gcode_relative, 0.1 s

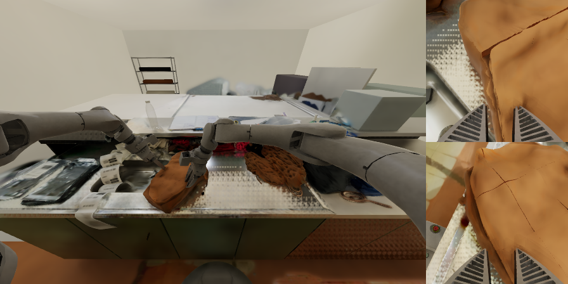R 485 160 126, -3 43 -90, 93 33 13, 29. L 603 340 133, 18 -35 -92, -68 -72 14, 30. Base. Camera 63 24 661, 84 0 -54, -1 -100 0

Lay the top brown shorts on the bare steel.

T2 G91 G1 X-0.2 Y0.3 Z-3.3 A0.0 B0.0 C0.0 S28.7
